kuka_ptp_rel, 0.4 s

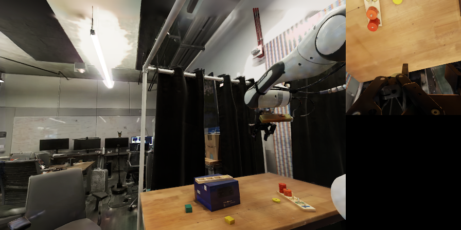R joints -38 -19 7 -126 5 134 -6, 492 -281 344, 40 -21 -89, 48 88 0, 52. Camera -63 498 392, 91 -40 14, -39 -92 -4

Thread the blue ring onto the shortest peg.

PTP_REL {A1 0.76, A2 0.10, A3 -0.66, A4 0.10, A5 -0.44, A6 -0.18, A7 0.35}
GRIP(51.5)
